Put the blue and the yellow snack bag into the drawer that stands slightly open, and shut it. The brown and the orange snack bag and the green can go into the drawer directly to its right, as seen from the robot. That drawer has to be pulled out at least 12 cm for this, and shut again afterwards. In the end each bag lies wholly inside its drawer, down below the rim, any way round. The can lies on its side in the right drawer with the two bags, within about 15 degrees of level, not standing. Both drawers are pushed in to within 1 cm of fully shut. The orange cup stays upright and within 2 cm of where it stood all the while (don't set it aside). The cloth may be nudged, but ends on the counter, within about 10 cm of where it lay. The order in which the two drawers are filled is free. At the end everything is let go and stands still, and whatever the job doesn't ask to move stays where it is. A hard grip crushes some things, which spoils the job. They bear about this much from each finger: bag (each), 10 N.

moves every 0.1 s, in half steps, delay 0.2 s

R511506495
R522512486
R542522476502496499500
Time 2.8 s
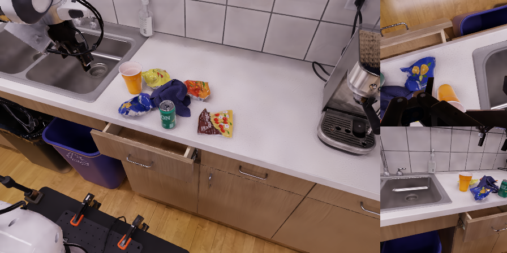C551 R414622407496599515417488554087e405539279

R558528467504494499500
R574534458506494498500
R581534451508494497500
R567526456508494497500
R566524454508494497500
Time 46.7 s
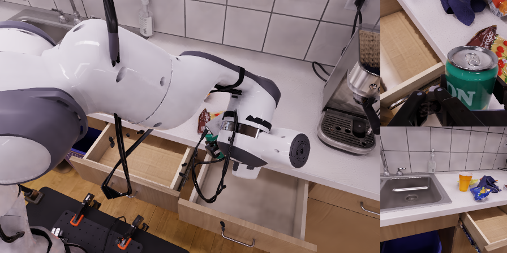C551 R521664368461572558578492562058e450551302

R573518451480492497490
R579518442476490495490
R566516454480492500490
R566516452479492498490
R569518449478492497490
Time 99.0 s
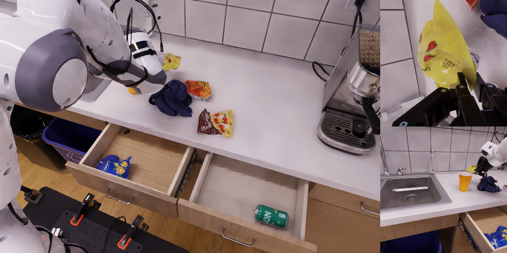C551 R468658452535561571469579448015e436553322

R491482380506542498500
R489488374506542498500
R491490370506542498500
R492490367506542498500
R491494365508542497500
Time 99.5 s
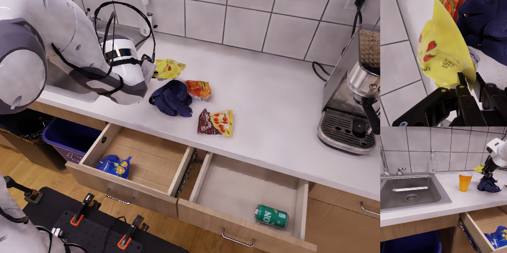C551 R467655436550559563454580462015e426545312

R490496364508542497500
R486500362508542497500
R490498391505530496500
R488504392499524496500
R490510391493522498500
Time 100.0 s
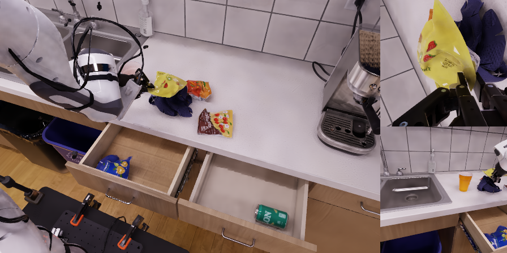C551 R465657418562558553445580476015e417541303

R487520381489524498500
R489514401489518495500
R488518399486514495500
R486524396484514495500
R486532386481514494500
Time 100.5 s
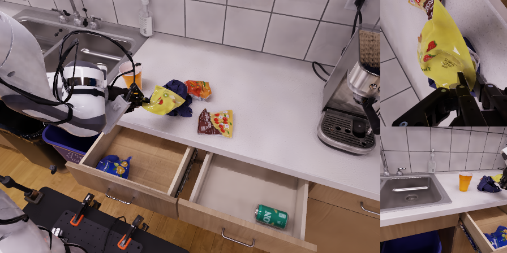C551 R462660406564561546440578481015e412540298

R489522404484510495500
R488524402482510493500
R488526399481510494500
R487532391479512495500
R491524407484510495500
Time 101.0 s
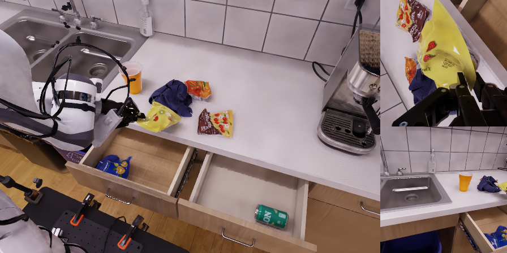C551 R458668392566566536436574479015e408539294

R491528407481510494500
R491532403479512495500
R488542395478512497500
R493530413479510495500
R497544425482508499500
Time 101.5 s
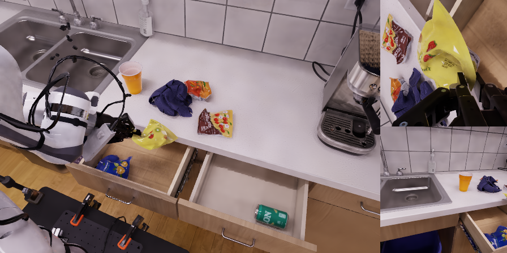C551 R455675380566571527433571478015e407539292

R502558434484508505500
R503566440485508506500
R509584459488508511500
R517596480491506514500
R521588492492506513500
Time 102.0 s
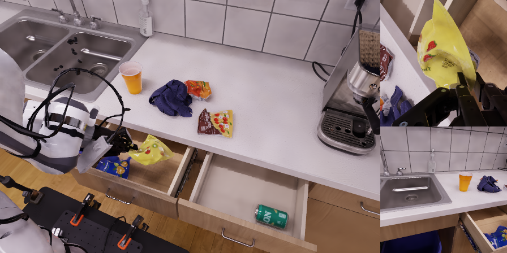C551 R453684371563575519429566475015e410540297

R523590508492506516500
R520588517495504516500
R515570514495504514500
R512566509497504512500
R509558506495502511500
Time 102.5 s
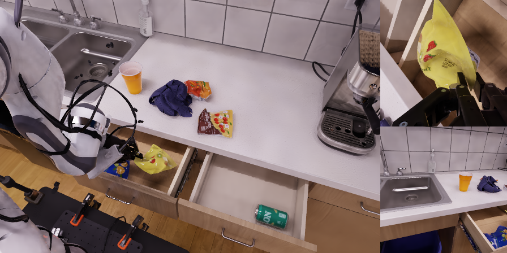C551 R456696372558580516424561475015e421543308

R506544501498502507500
R505540496498502507500
R505536494
R506534491
R506528491
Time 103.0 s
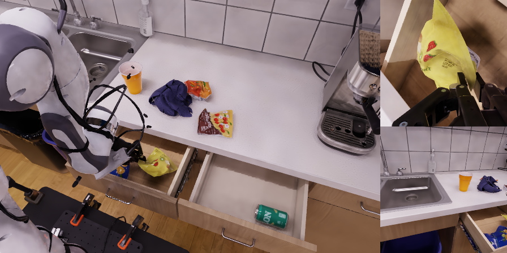C551 R456705375554583516421556476015e429548317

R506526491
R507524490
R509524488
R509524488
R509520488
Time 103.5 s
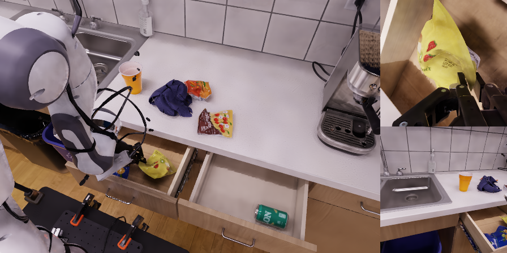C551 R456709375553583516420555476015e432550320

R509516488
R509510488
R508506487
R509504486
R509502486
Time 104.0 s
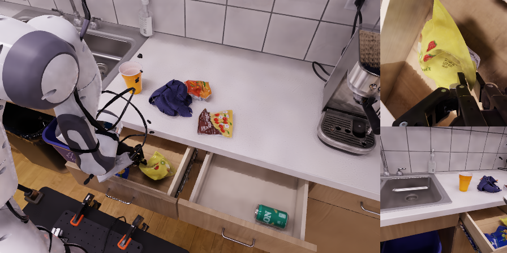C551 R456712376552584515420555476015e434552322

R508502487
R503502488
R500500490
R497498492
R496498495
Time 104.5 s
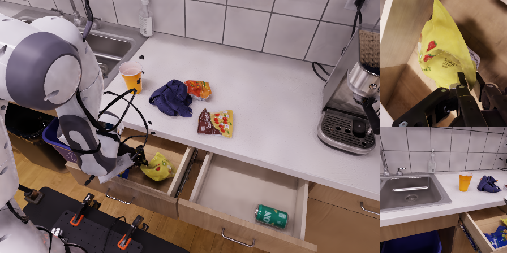C551 R458712375554583514420555476015e435552322

R495496496
R496496498
R497496500
R497496500
R500496500
